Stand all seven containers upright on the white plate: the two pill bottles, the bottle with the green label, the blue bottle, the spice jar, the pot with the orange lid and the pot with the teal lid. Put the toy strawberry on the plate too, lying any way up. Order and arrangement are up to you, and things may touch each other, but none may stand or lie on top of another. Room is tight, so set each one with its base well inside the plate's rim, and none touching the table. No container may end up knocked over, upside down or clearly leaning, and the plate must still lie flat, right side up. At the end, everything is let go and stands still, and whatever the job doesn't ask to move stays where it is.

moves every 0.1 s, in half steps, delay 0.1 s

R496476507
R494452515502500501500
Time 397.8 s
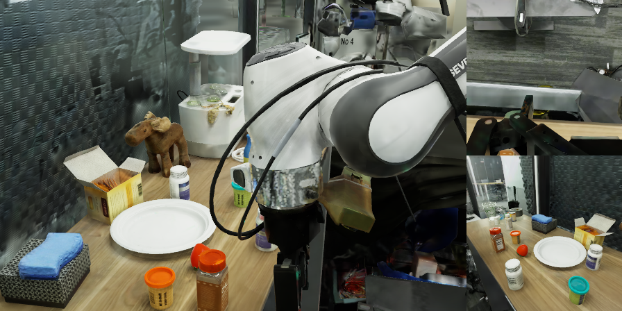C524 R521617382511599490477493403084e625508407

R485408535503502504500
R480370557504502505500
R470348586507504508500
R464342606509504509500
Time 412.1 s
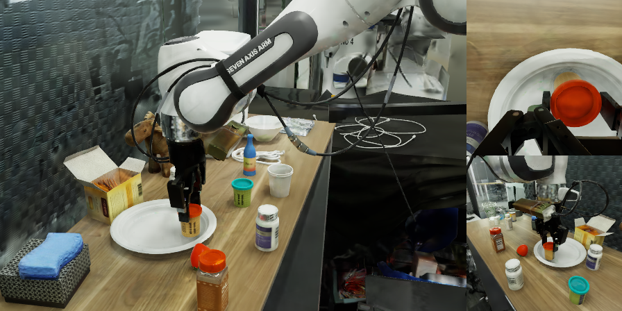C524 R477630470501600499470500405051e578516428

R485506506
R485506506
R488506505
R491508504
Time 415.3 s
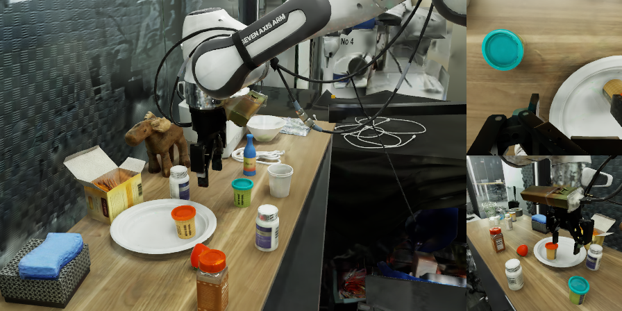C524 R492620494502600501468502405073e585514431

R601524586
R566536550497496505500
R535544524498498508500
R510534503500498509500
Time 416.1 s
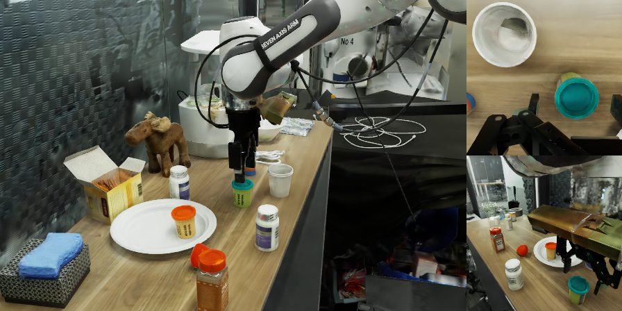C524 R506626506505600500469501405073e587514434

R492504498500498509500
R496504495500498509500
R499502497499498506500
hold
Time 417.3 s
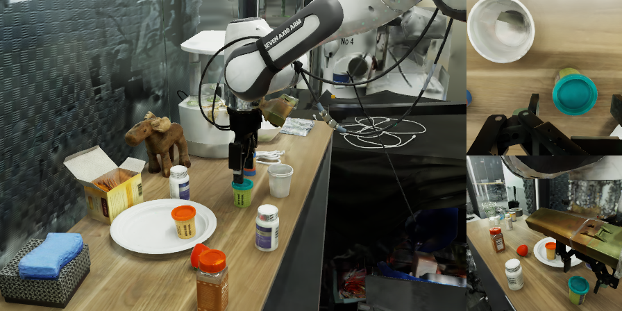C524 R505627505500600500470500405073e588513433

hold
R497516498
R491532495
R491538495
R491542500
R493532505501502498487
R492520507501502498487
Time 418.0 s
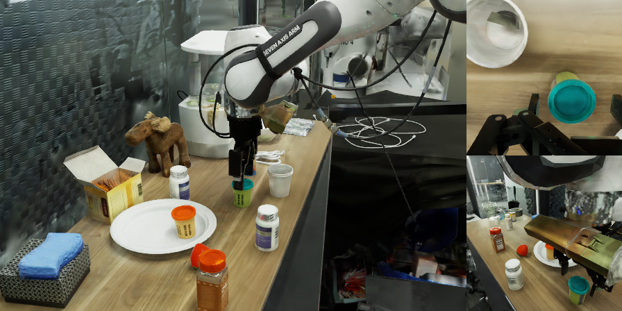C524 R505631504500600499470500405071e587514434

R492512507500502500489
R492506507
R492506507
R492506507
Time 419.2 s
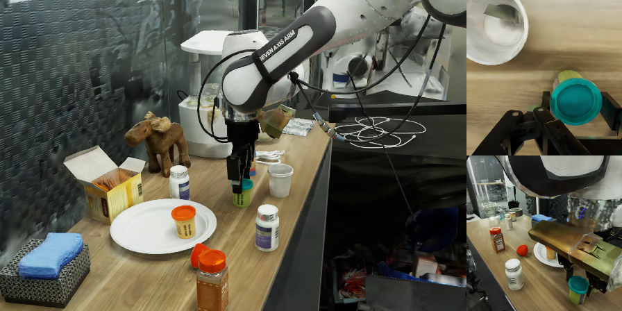C524 R503633505500600500469500405051e585515435

R504500497501500498460
R504500497501500498460
R504500497
R504500497
R504500497
R504500497
R504476497
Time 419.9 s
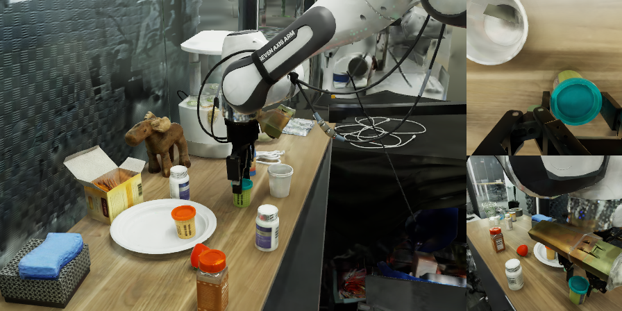C524 R503633505500600500469500405051e585515435

R504454497
R500420496
R497392489
R469382460
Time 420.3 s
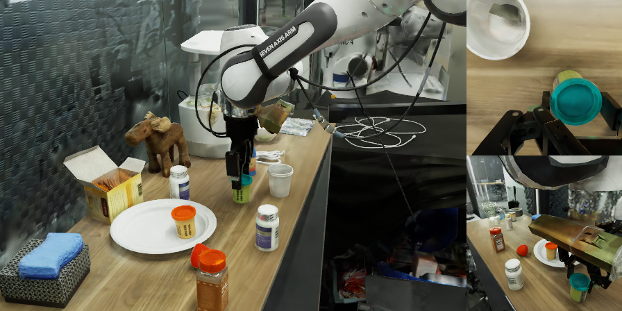C524 R502624505501600501469501405051e587513433

R444386432
R415402402
R396418387
R389428383
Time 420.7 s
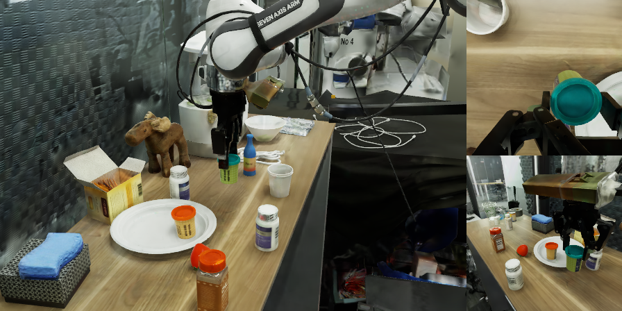C524 R492611494500600501469501405051e588512429

R389432386
R386434393
R384436397
R386450405
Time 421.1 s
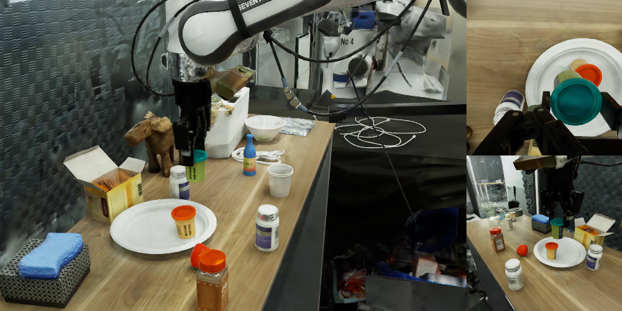C524 R475601475499600501469501405051e584513426

R388464408
R414512436
R438552459
R468596484
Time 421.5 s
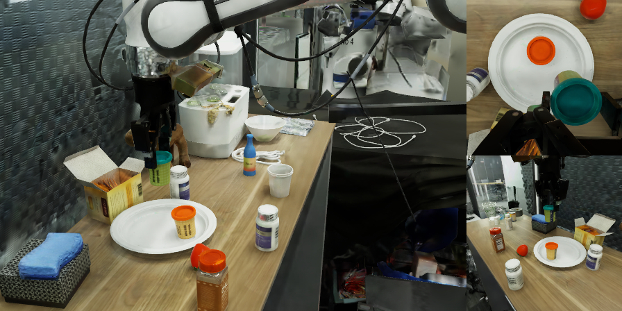C524 R462600462500600501469501405051e576516426

R479622500
R485610506
R494592503
R496552503
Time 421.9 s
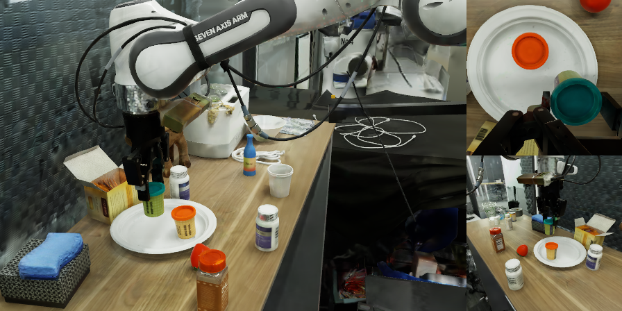C524 R460617462503600500469501405051e570520427

R499520502
hold
R501494503
R501494503
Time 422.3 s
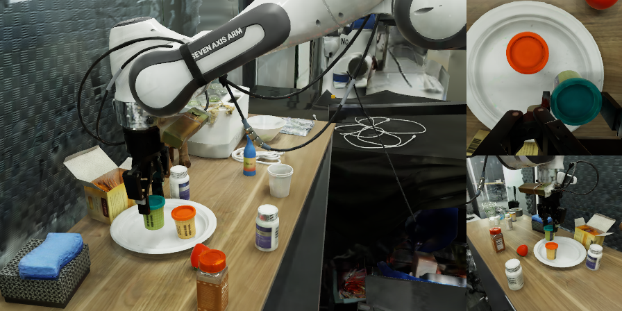C524 R459620462503600500469501405051e569521428

R501494503
R503494502
R506496501
R507496499
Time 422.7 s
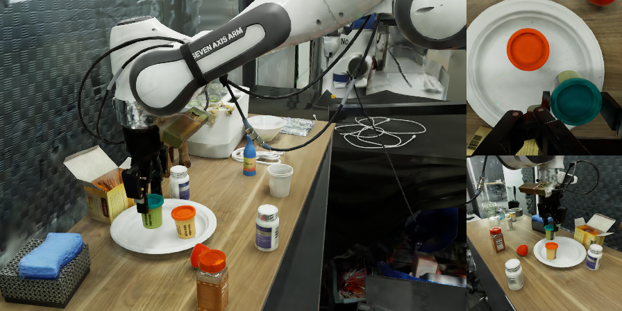C524 R459620462501600501469501405051e569521428

R505498498
R502500497
hold
R497502496
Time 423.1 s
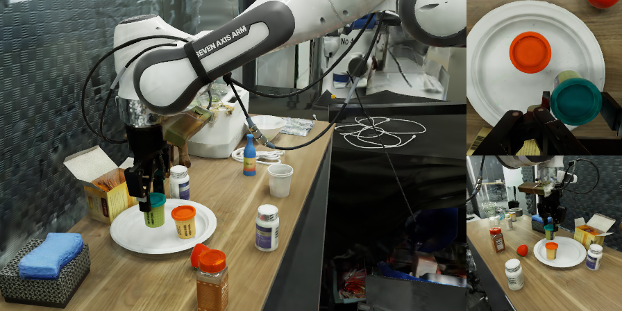C524 R460619462501600501469501405051e570520428

hold
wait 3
R492522502
R487542502
R487558502
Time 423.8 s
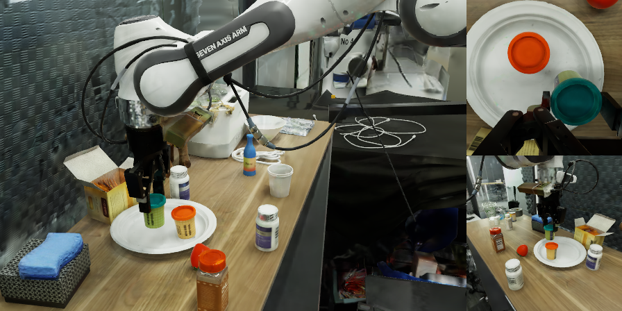C524 R460620462500600500469501405051e570521428

R490566501
R495558502
R500546500
R500528500
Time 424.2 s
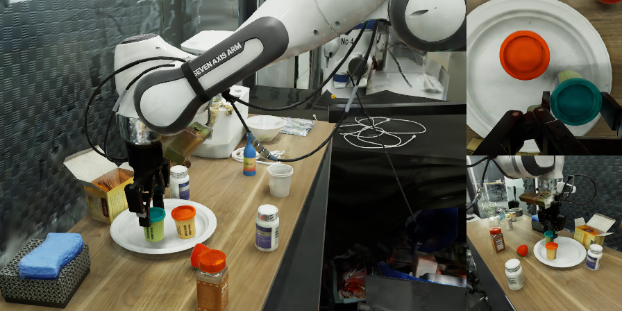C524 R459629462501600500469500405051e568522428

R499514502
R497506501
R496504503
R496504503
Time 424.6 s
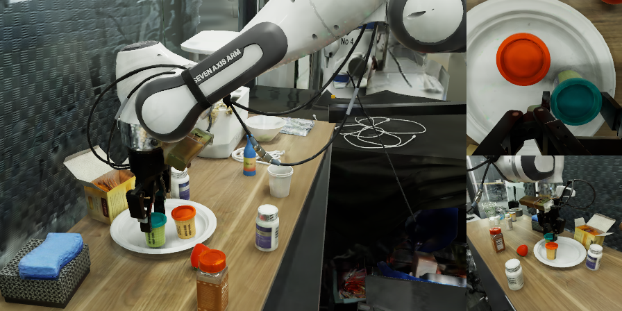C524 R460630462501600500469500405051e567522429

R496504503
R497504501
R497504501
R497504501
R497504501
R497502501
hold
R497498501
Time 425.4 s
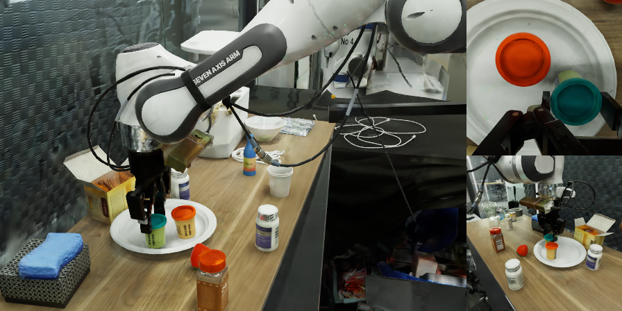C524 R460631462501600500469500405051e567523429

R497498501
R497498501
R497498501500500500514
R497498501500500500512
R497498501500500500512
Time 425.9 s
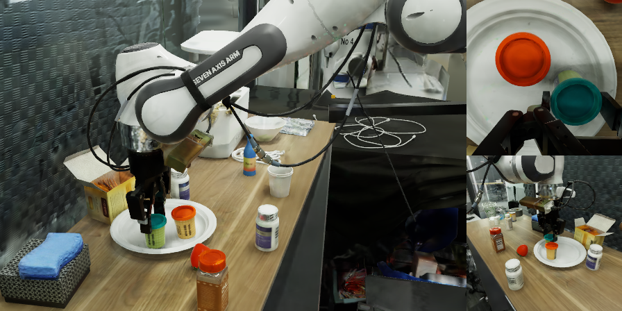C524 R459631462500600500469500405056e567523429

R497500501500500500507
hold
hold
hold
hold
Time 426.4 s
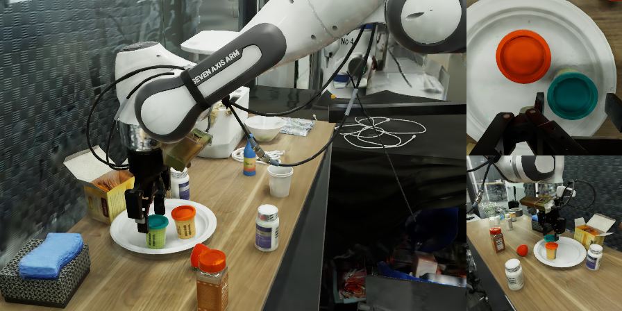C524 R459631462500600500469500405063e567523429

hold
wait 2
R503474499
R503448499
R523426471
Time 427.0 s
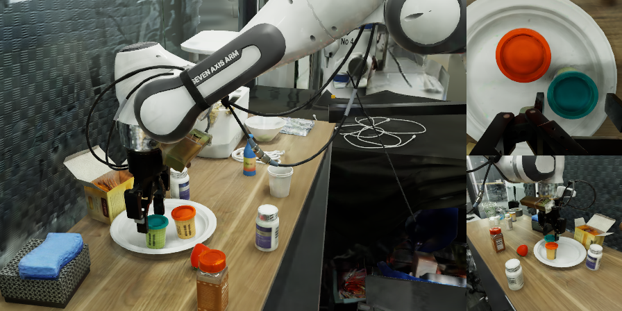C524 R458629462499600500469500405063e568522428

R546412441
R578412397
R606422362
R628436340
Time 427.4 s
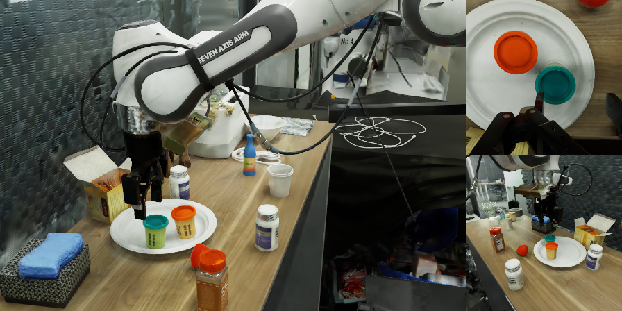C524 R461618453499600500471500404063e574518425

R643446332
R649454335499506497500
R652460342499506497500
R638476366499506497500
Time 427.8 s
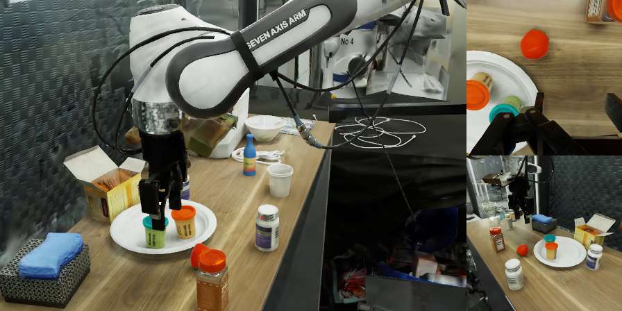C524 R475610429499600500472500404063e589510417

R624490388501506498500
R592518432501508498500
R565540465500508500500
R541538488500508500500
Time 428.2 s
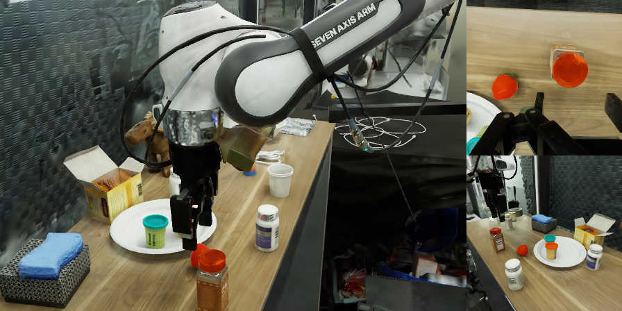C524 R487610415501600501472501404063e601507412

R525528496499506502500
R518514496499506502500
R511506497498506503500
R511504497498506503500
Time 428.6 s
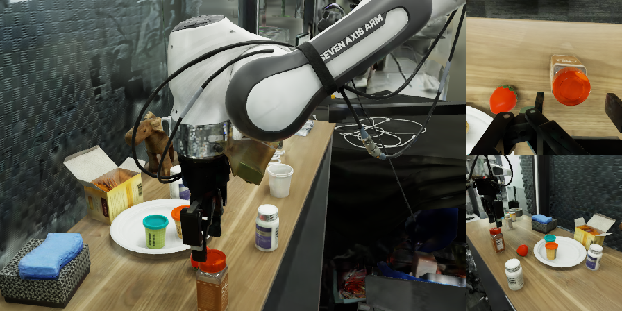C524 R489613415501600501472501404063e602507412

R511504497498506503500
R513502498499506502500
R512500500
R509496500
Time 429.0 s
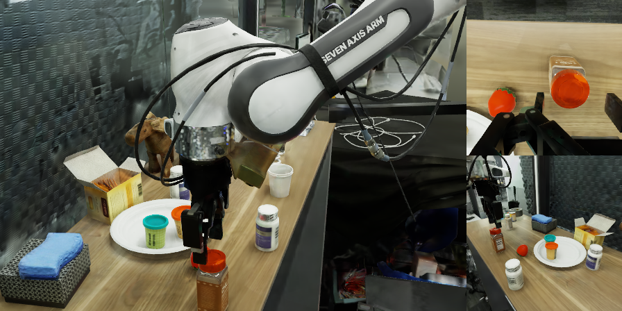C524 R490614414501600500470500405063e603507412

R504496500
hold
hold
hold
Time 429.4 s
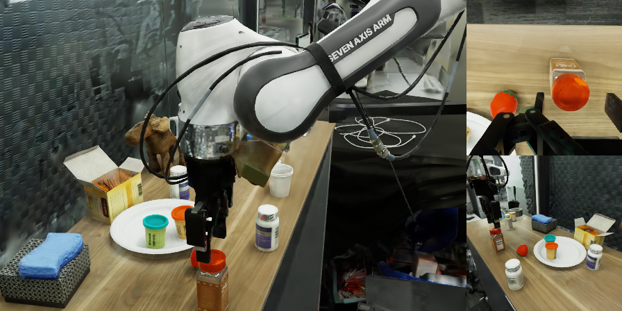C524 R491613414500600500469500405063e604507412

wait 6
R496518503
R496534503
R498542503
R498542503
R499528502500500500489
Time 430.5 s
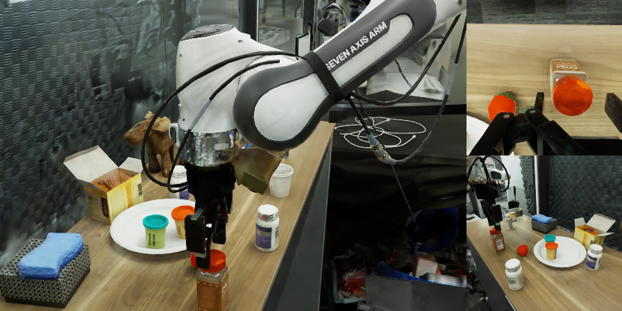C524 R491618415500600499469500405063e602507412

R499514502502498501489
R499504502502498501491
hold
hold
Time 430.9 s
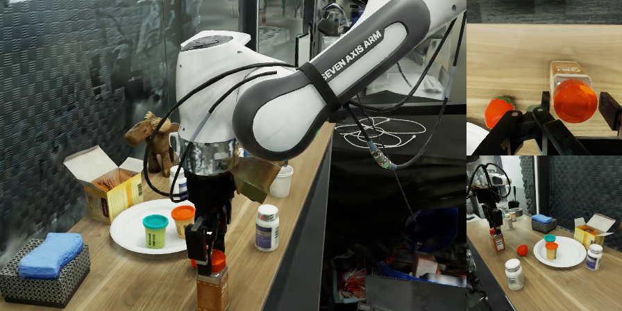C524 R490620415500600499469499405052e601507412

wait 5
R502500501503500499460
R502500501500500500460
R500500500500500500460
R501500498500500500460
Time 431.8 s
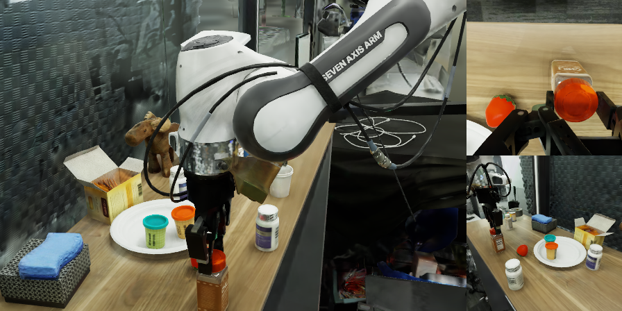C524 R490620415500600500470500405044e601507412

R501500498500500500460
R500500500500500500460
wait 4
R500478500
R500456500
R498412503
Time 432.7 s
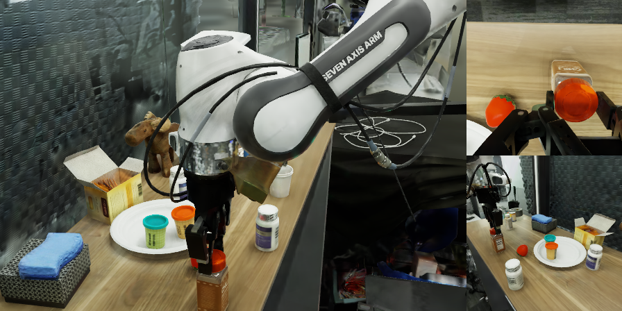C524 R490619415499600500470500405044e602507412

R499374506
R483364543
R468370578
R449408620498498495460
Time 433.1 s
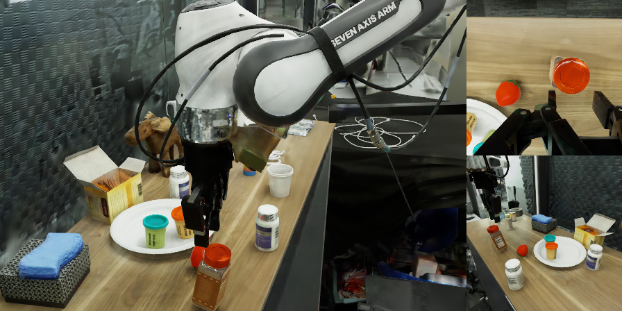C524 R488602418497600501469500405031e605507412

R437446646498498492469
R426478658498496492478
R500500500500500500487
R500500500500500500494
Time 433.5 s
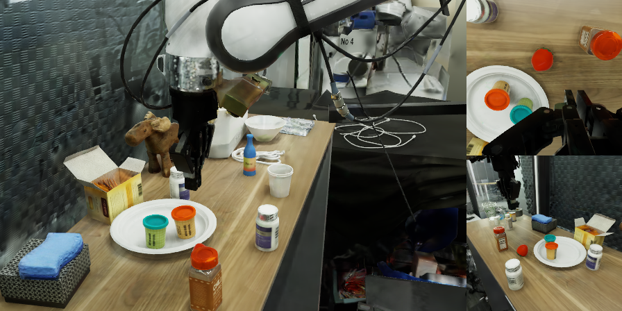C524 R481596438496600501468500405000e602507414

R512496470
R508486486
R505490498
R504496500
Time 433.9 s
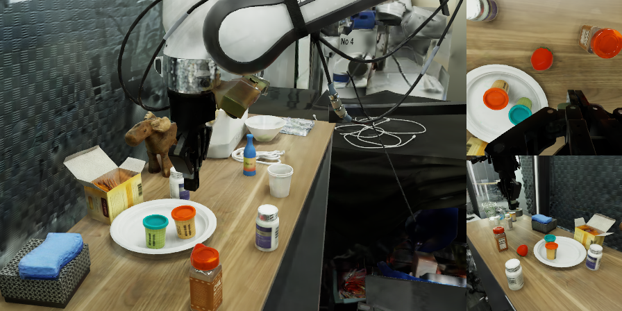C524 R482595434496600501470500405000e602507414

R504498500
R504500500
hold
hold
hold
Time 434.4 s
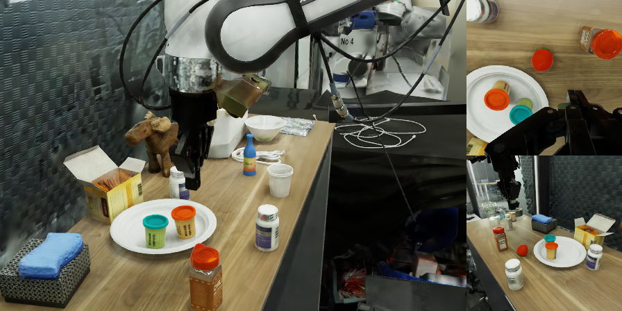C524 R482595435496600501469500405000e602507414

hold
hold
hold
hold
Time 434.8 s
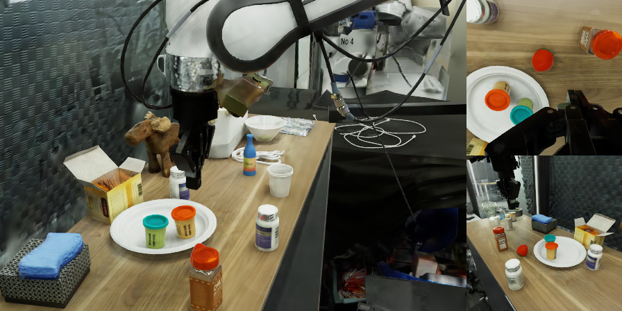C524 R483595434496600501469500405000e603507414

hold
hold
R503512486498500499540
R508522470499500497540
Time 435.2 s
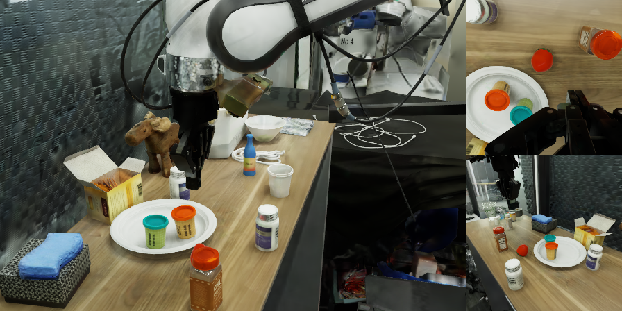C524 R483595434496600501469500405002e603507414

R516544442497500496540
R524560420498500495540
R527570410498500495540
R529574411497500496535
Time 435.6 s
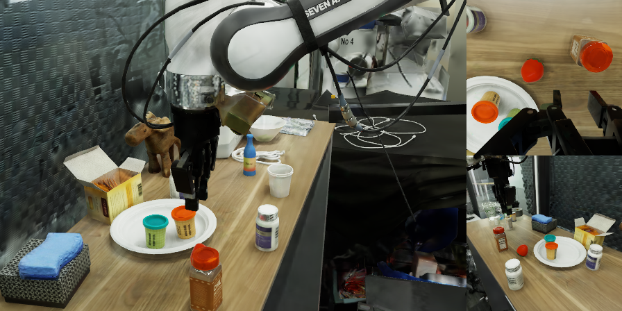C524 R485603425498600501469500405040e603507413

R522564435499500497526
R517554457498502499516
R507532479497502501507
R502516492
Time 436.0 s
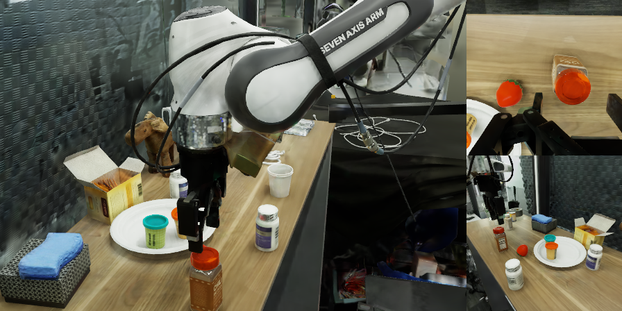C524 R488612417499600501469501405065e603507412

R497504496
R497500496
R497498496
R497498496
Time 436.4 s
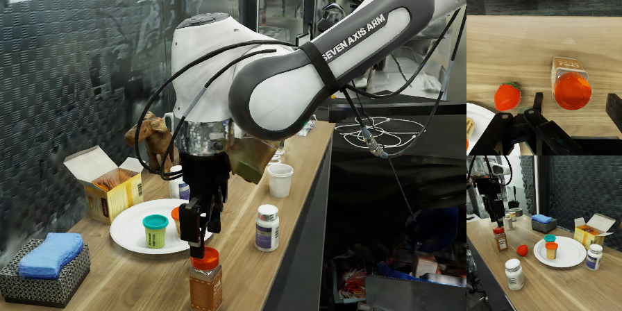C524 R488613417499600501469501405065e603507412

R497498496
hold
hold
hold
hold
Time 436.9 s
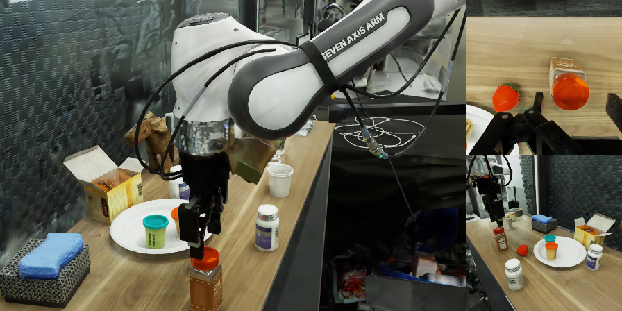C524 R488613416499600500468500405065e603507412

hold
R497516501501498498500
R497534501
R497544501
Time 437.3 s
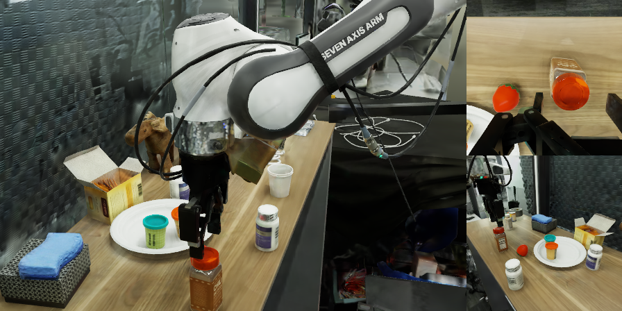C524 R488613416499600500468500405065e602507412

R498550503
R500538504499498497487
R500526504501498498487
R500514504501498498489
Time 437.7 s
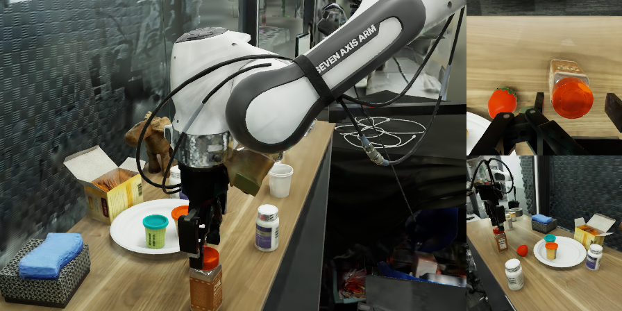C524 R488618416500600500468499405053e600508413

R501510503
R501510503
R501510503
R501510503
R501508503
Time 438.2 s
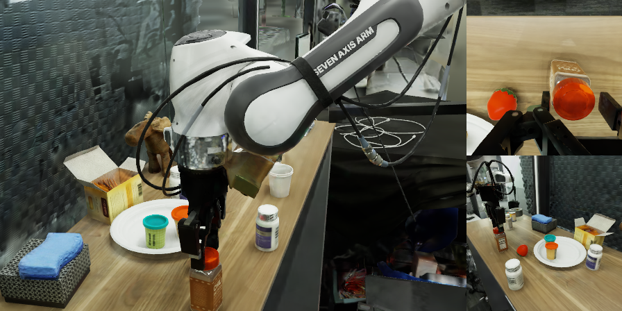C524 R488619416500600499468499405052e600508413

R501504503
hold
R499500502502500501460
R499500502502500501460
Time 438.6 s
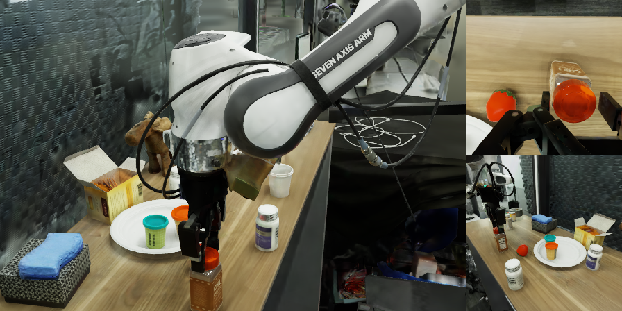C524 R488619416500600500469500405049e599508413

R501500503500500500460
R502500501500500500460
R502500501500500500460
R502500501500500500460
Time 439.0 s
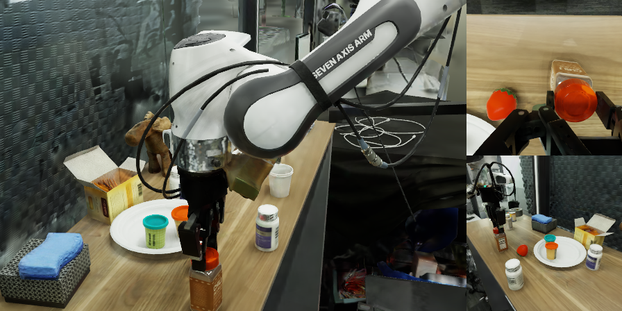C524 R488619416500600500469500405043e599508413

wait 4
R501478503
R500454504
R492414523
R484376541
R470364575499498497490
